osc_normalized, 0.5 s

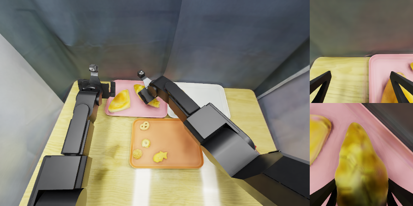R 607 51 26, 34 32 -89, 68 -73 -1, 69. L 614 262 109, 85 8 -52, 1 -99 -14, 99. Base. Camera 215 25 615, 50 -2 -86, 0 -100 2

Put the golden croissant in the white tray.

[0.019, 0.000, 0.191, 0.032, -0.017, -0.011, 0.45, 0.000, 0.000, 0.000, 0.000, 0.000, 0.000, -0.98, 0.000, 0.000, 0.000]
